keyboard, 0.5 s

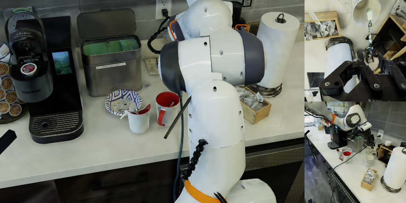R 251 717 1155, 36 85 39, -53 -16 83, 34. Camera 974, 0 66 75, 100 0 0

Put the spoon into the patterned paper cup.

> a1 f49 w14 k6 x34
